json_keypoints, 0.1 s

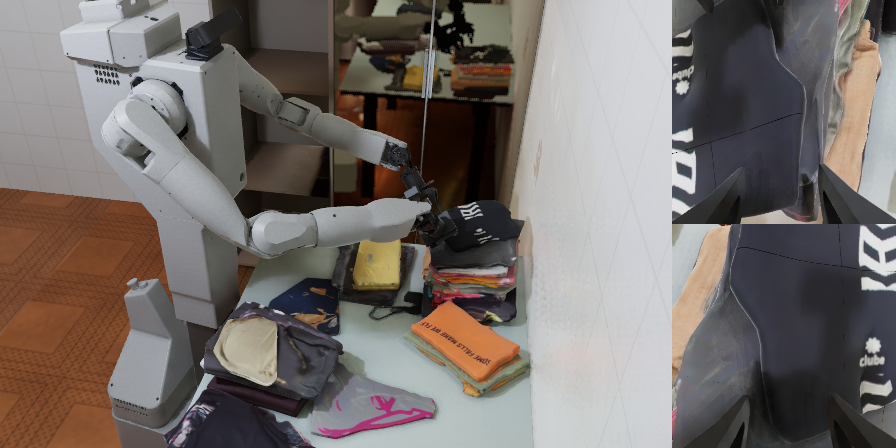R 726 220 203, 27 65 -71, 73 34 59, 48. L 655 333 203, 64 -29 -71, -77 -24 -59, 44. Camera 962 -1461 1389, -27 78 -56, 94 33 0
{"right": {"points": [693.7, 142.2, 287.8, 701.2, 208.7, 182.6, 750.8, 231.9, 222.6]}, "left": {"points": [578.9, 368.0, 289.0, 630.4, 325.1, 184.4, 679.9, 340.6, 222.1]}}

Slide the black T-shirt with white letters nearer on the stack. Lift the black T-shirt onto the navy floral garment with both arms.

{"right": {"points": [695.9, 144.8, 279.2, 703.4, 211.0, 173.8, 753.3, 234.2, 213.9]}, "left": {"points": [581.7, 366.6, 278.9, 634.3, 322.5, 175.4, 683.3, 338.5, 213.2]}}
